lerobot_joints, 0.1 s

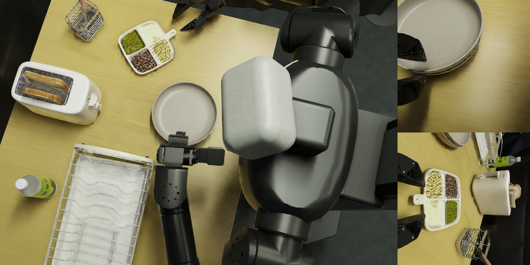R joints 16 -42 -4 -67 -31 -24 58, 377 -397 62, 66 65 -37, 70 -71 1, 47. L joints -25 36 -61 -118 -55 -14 -79, 265 -10 60, 5 -28 -96, -15 95 -28, 23. Camera 157 181 1353, 5 -18 -98, -97 -25 0
{"right_j1.pos": 16.2, "right_j2.pos": -42.5, "right_j3.pos": -4.4, "right_j4.pos": -66.8, "right_j5.pos": -30.9, "right_j6.pos": -24.2, "right_j7.pos": 57.8, "right_grip.pos": 50, "left_j1.pos": -24.9, "left_j2.pos": 35.8, "left_j3.pos": -61.4, "left_j4.pos": -118.0, "left_j5.pos": -55.3, "left_j6.pos": -14.0, "left_j7.pos": -78.5, "left_grip.pos": 25}

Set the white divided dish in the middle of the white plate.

{"right_j1.pos": 13.0, "right_j2.pos": -40.8, "right_j3.pos": -2.7, "right_j4.pos": -63.1, "right_j5.pos": -29.4, "right_j6.pos": -25.5, "right_j7.pos": 58.3, "right_grip.pos": 52, "left_j1.pos": -25.0, "left_j2.pos": 37.0, "left_j3.pos": -60.3, "left_j4.pos": -120.5, "left_j5.pos": -53.9, "left_j6.pos": -13.6, "left_j7.pos": -80.2, "left_grip.pos": 26}
